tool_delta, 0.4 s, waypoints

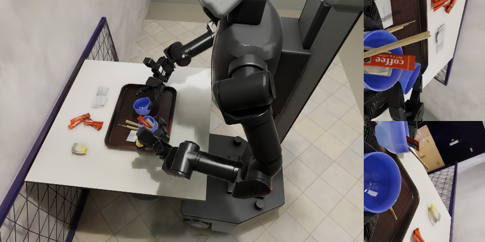R -198 966 777, -47 34 -82, -77 31 56, 84. L -161 950 668, -44 35 83, 68 -48 56, 84. Camera 1053, 0 81 59, 100 0 0

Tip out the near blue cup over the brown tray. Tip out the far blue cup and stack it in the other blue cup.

R485532458499500480485 L509507537500501480485
